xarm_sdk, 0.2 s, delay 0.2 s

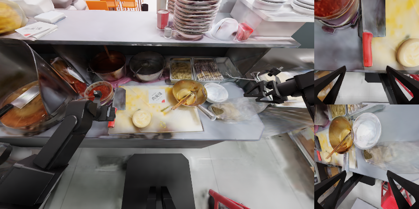R 492 -443 205, 23 39 -89, -1 -91 -40, 99. L 430 293 108, 22 0 -98, 3 -100 0, 99. Base. Camera 219 25 596, 51 -1 -86, 0 -100 1
right.set_servo_cartesian([491.5, -443.2, 205.2, -155.5, -12.0, -5.9])
right.set_gripper_position(844)
left.set_servo_cartesian([429.7, 293.4, 108.2, 179.7, -12.8, 2.0])
left.set_gripper_position(844)
base.move(0.0, 0.0, 0.0)

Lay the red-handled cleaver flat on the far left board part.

right.set_servo_cartesian([491.6, -443.1, 205.3, -155.5, -12.0, -5.9])
left.set_servo_cartesian([429.6, 293.4, 108.0, 179.8, -12.7, 2.1])
left.set_gripper_position(850)
base.move(17.3, -0.7, 0.0)
